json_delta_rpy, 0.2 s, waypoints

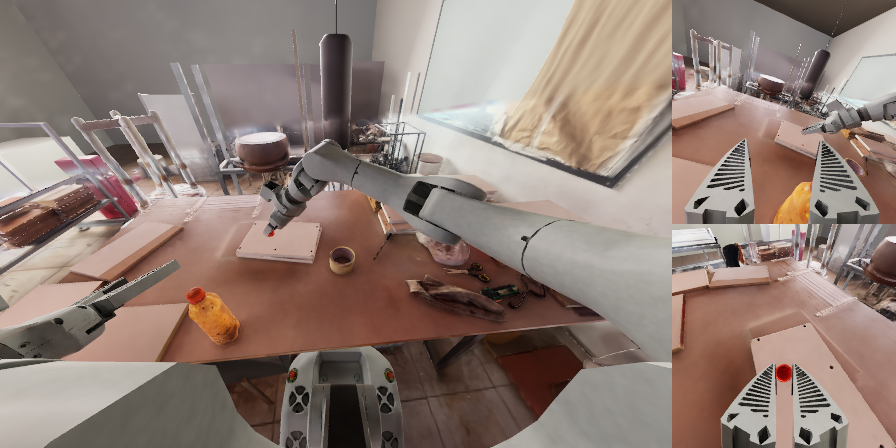R 430 278 98, 26 56 -79, 91 -42 0, 28. L 127 413 243, 94 -1 -35, 10 -94 32, 119. Base. Camera -107 25 566, 78 0 -63, 0 -100 0

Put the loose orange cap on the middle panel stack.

{"right": {"position": {"x": 2.6, "y": 8.7, "z": -8.3}, "grip": 0.00}, "left": {"position": {"x": 0.1, "y": -0.2, "z": -0.3}, "rotation": {"roll": 0.0, "pitch": -0.1, "yaw": 0.0}}, "base": {"forward": -0.2, "left": 0.0, "turn_left": 0.0}}
